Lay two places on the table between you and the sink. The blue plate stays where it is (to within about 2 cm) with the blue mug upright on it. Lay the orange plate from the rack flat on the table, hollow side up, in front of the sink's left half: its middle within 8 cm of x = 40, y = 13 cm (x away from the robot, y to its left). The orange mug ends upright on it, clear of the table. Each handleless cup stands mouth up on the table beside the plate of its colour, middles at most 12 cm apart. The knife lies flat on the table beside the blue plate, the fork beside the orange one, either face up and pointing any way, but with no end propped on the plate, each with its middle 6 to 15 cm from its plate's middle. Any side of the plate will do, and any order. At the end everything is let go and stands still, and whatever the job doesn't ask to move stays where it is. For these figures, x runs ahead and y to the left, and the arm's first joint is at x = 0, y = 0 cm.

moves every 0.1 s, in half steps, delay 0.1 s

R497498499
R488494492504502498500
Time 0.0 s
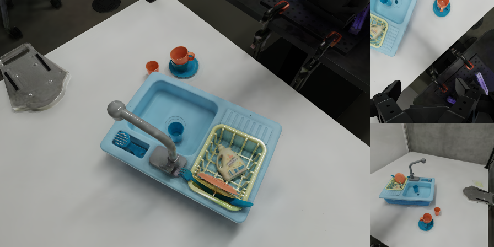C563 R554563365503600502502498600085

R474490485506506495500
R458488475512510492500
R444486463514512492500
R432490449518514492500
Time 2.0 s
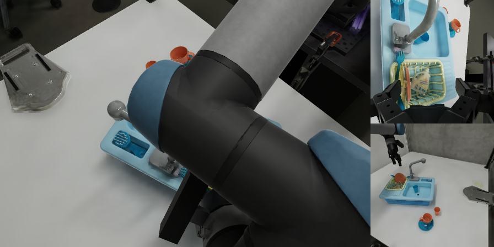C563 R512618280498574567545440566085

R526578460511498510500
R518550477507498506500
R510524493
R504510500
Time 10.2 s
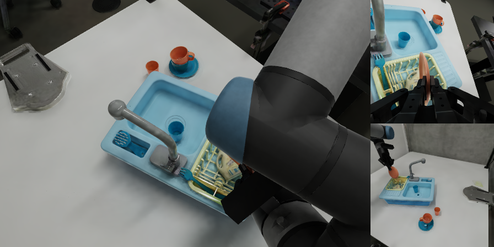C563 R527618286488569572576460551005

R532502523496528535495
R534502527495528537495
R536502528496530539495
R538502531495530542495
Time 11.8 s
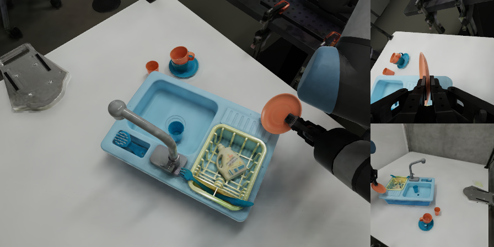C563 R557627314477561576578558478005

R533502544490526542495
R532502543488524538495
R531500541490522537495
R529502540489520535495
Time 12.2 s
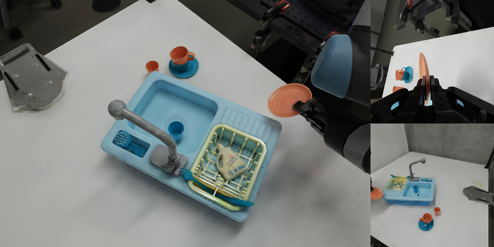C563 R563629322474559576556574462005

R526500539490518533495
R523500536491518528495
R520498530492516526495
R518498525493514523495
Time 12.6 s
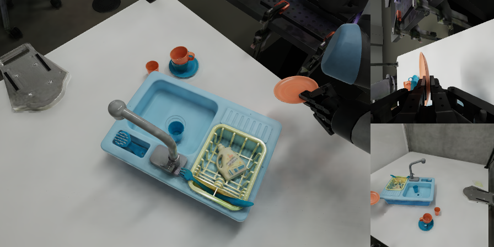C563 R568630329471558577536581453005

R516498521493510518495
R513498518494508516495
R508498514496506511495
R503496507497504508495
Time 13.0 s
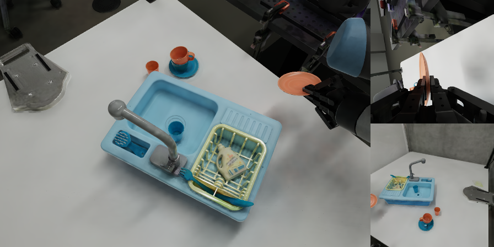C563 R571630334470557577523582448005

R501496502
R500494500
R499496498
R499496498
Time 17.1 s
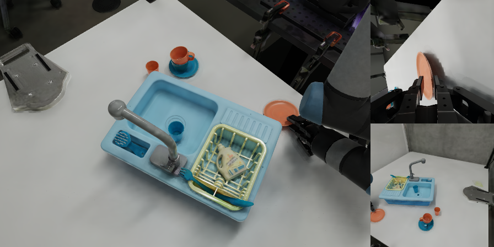C563 R572665330469557576520582447017

R510488474
R511478471
R513450475
R508430479
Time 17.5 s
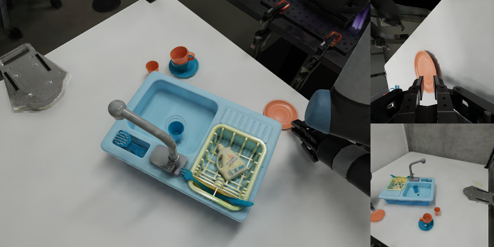C563 R574663325469557576521582447017

R480404485492506501500
R453394488486510504500
R437384491475518507500
R436384494467522510500
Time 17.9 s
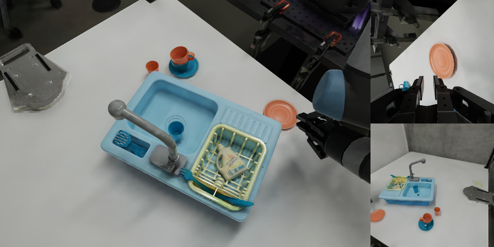C563 R570646323472561574517580442017

R436384494464524512500
R434386494464524512500
R459428496477516508500
R482468499488508503500
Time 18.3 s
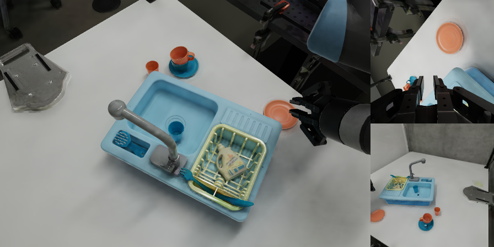C563 R558626321477574564503566425017

hold
hold
R487504490496504502500
R453518458481516506500
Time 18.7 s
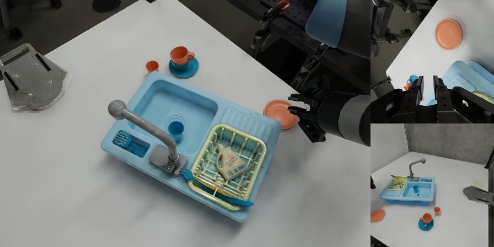C563 R557624321478575562501564423017

R401534415461530511500
R349546381444542516500
R311546370436546518500
R289540375435548520500
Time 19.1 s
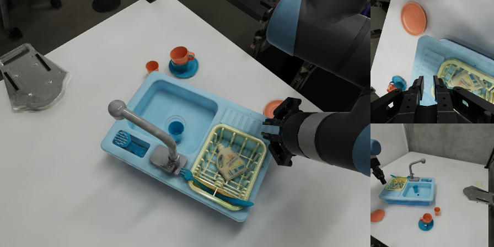C563 R538630305482588545481541411017

R292526396439542521500
R322516424449534518500
R379508455466520513500
R444504483485510505500
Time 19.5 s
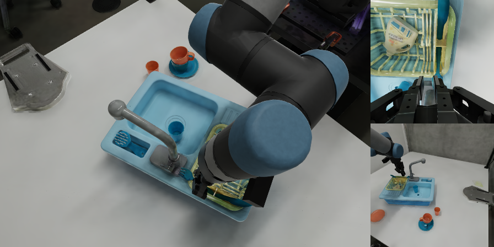C563 R503635286478596515455504411017

R485502496
hold
hold
hold
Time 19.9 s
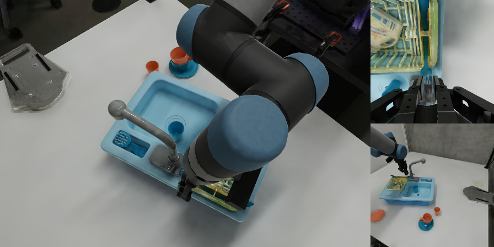C563 R498635285477597512453500412017

hold
R499506503500500500521
R497512503500500500521
R497516503500500500520
R499516503502500499509
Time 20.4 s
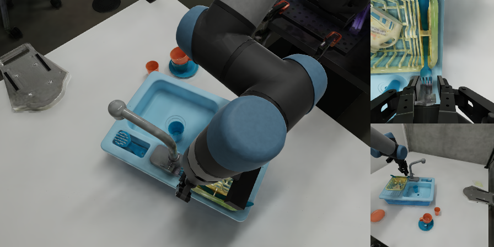C563 R498636285477597512453499412033

R500514504
R500512504
R499510503
R499510503
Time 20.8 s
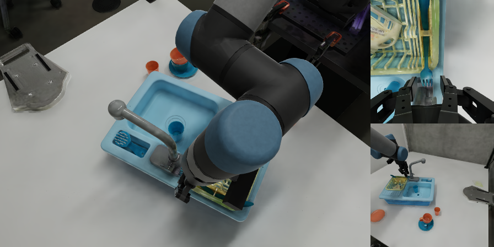C563 R498638285477597512453500412038

R500510504
R500510504
R500510504
R499508503
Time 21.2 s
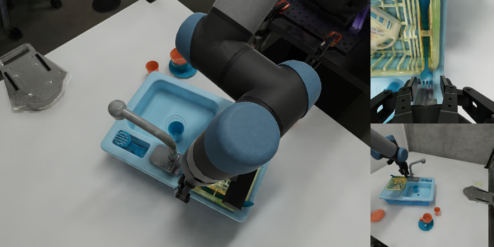C563 R498639286477597512453500412038

R500508504
R500508504
R500508504
R501508502
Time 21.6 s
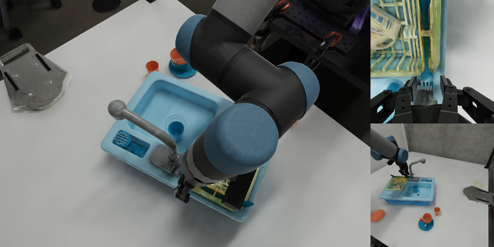C563 R498640286477597512453500412038

R501510502
R499510503
R500508504
R500508504
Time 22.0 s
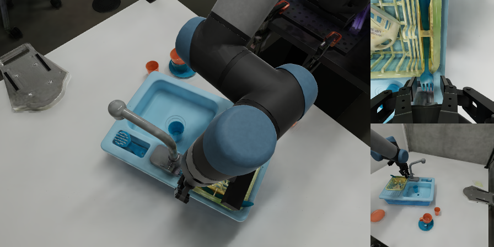C563 R497641286477597512453500412038

R501506502
R501504502
hold
hold
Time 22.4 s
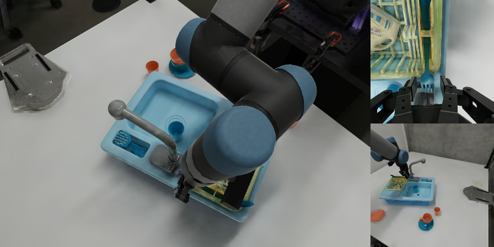C563 R498642286477597512453500412038

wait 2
R500502500500498500462
R500500500500498500462
R500500500500498500463
R501500502500500500477
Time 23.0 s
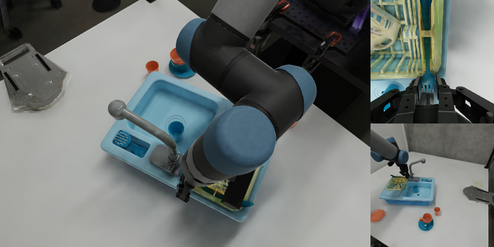C563 R498642286477597512453500411022

R501500502500500500479
R501498502500500500479
R500498500500500500479
hold
R500488500
R500476500
R500448500
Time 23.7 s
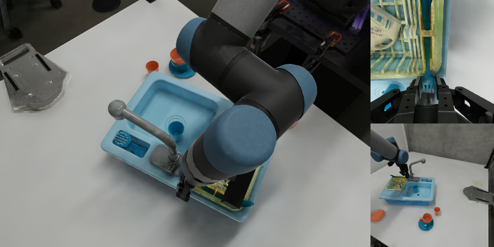C563 R498641286477597512453500412021

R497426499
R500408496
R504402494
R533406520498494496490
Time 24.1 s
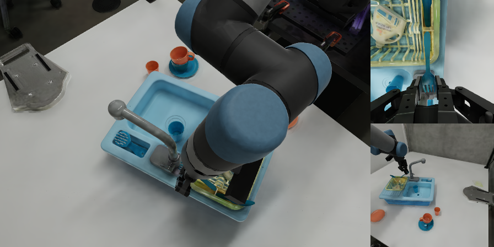C563 R498629287478597513453501412019

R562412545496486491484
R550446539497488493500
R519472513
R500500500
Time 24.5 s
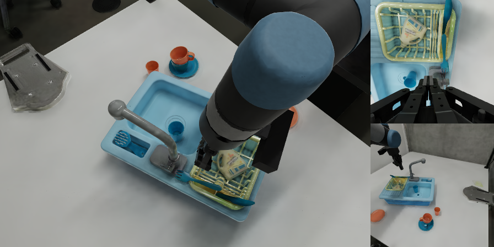C563 R506617293481598510459502409001

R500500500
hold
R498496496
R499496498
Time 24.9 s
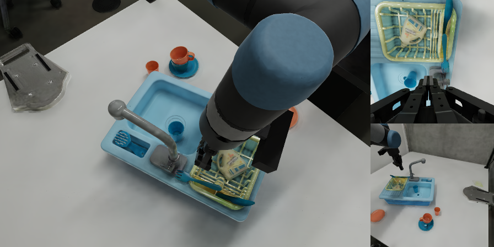C563 R506617293481598510459502409001

R499496498
R499506492498498496524
R500518485498498495524
R501528482496496491524
R503530481496496491513
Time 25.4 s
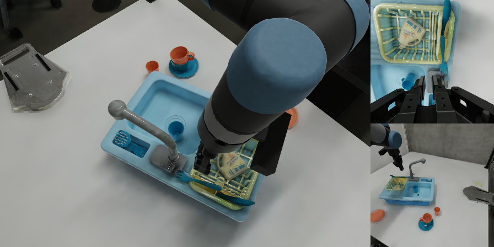C563 R506619291483598509459501409018

R503528481496496491500
R501528482497498493500
R500528485497498493500
R501524487497498493500
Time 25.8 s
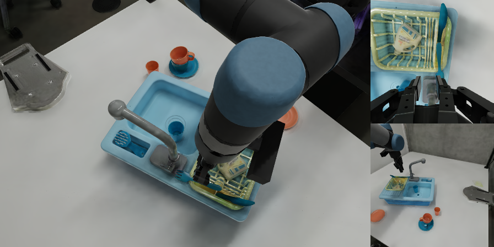C563 R507624288488599506461501408025

R501522488497498493500
R500520489498498495500
R500520489498498495500
R500518489498498495500
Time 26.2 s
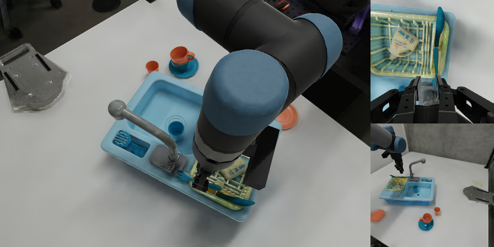C563 R507627286492600504463501407025

R500518491
R499516492498498496500
R499516494
R501514493498498496500
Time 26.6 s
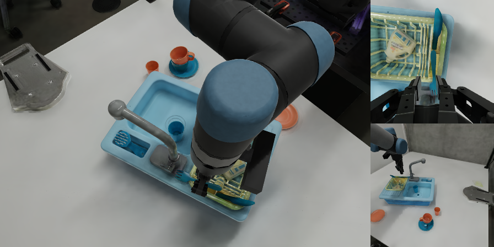C563 R507630284494600503464501407025

R501514493498498496500
R501512493
R499510494498498496500
R500510496
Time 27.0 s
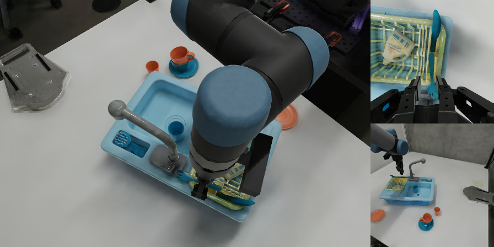C563 R507632283496600502465500406025

R500510496
R501510497
R500508496499500498500
R500508496
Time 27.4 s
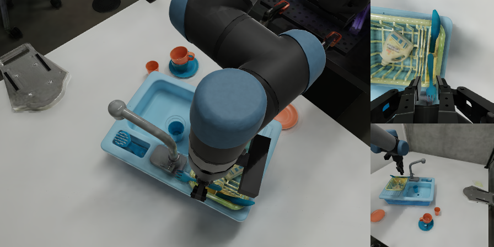C563 R507633283497600501465500406025

R500508496
R501510497499500498500
R500508496
R500508496498498496500
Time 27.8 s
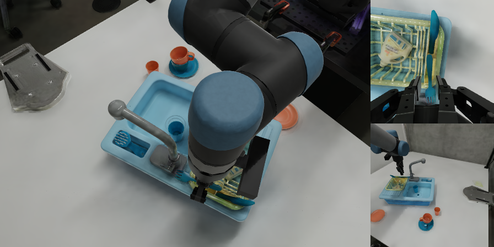C563 R507634282498600501465500406025

R500508496
R501508497
R501508497
R500508496
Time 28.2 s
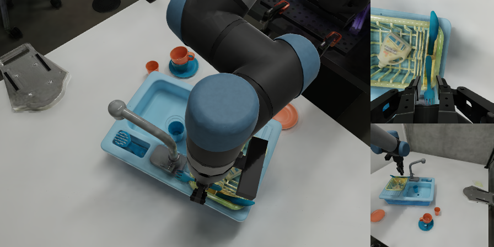C563 R507634282499600500466500406025

R500506496
R501504497
R501504497
R501504497
hold
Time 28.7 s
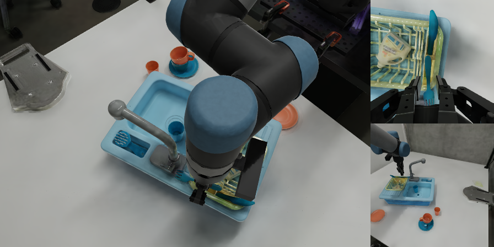C563 R507635281499600500466500406025

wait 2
R502502499
R502504499
R502506499
R503508501
R503508501
R503508501
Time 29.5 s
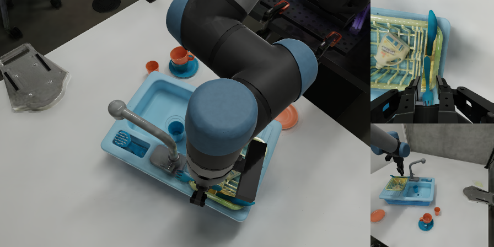C563 R507636281499600500466500406025

R503508501
R504508500499502498500
R504508500
R503508503
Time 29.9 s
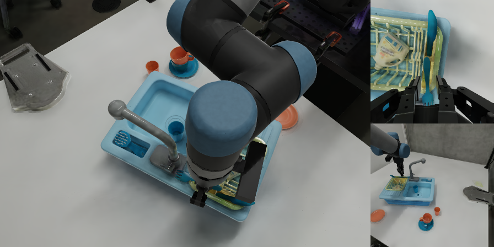C563 R507637281499600500466499406025

R502508504
R502508504
R502508504
R502508504
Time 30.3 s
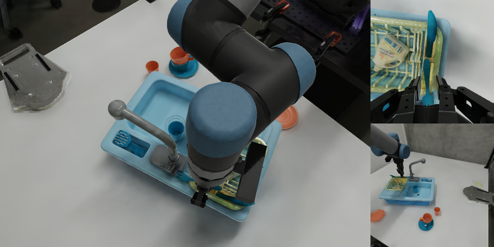C563 R508638281500600500465499406025

R503508503
R503508503
R503508503
R501510502
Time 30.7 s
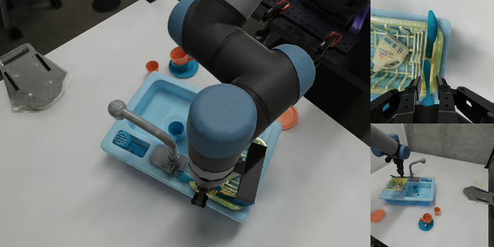C563 R508639281500600499465499406025

R503510501
R503508501
R503506503
R503508503
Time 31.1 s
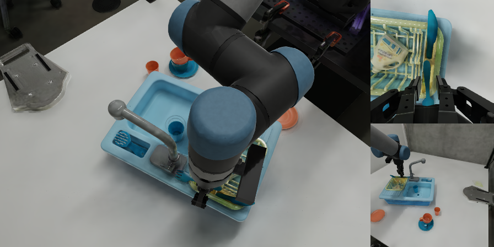C563 R508640281500600500465499406025

R503508503502502499500
R503508501
R501508502
R501508502
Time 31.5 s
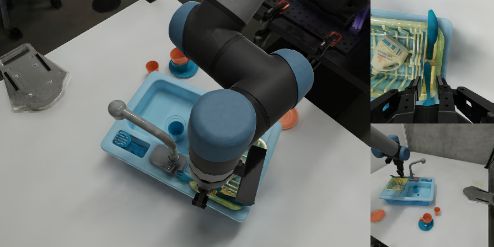C563 R508641281500600500464500407025

R501506502
R501504502
hold
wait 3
R500502500500500500475
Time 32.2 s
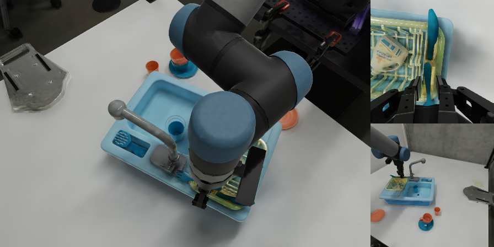C563 R509642281500600500464500407025

R500500500500500500475
R500500500500500500476
R500500500500500500489
R500500500500500500490
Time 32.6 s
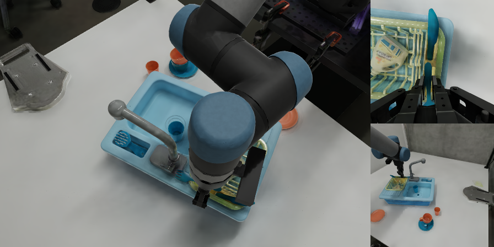C563 R509642281500600500464500407011

R500500500500500500490
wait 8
R505492498
R509484496
R518466492
R521454488
R523426488
R520408487
